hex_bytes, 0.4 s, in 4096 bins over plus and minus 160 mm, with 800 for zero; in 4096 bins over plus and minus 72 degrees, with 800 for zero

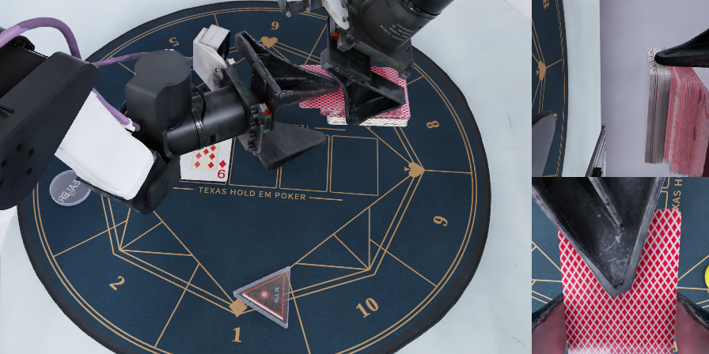R 91 589 513, -56 83 -1, 2 2 100, 63. L 58 626 516, 89 9 45, 9 -100 2, 86. Camera 731, 0 83 56, 100 0 0

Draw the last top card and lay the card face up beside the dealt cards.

7FF8008028018008005828177F57F47FF809807000
